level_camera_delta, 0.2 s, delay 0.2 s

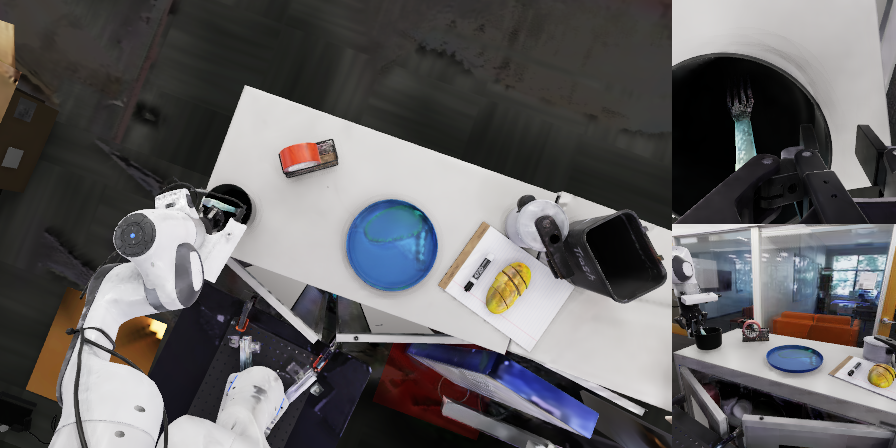R -302 913 19, 4 100 3, -52 5 -85, 31. Camera 1003, 0 100 4, 100 0 0

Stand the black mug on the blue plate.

R495514509501501502501
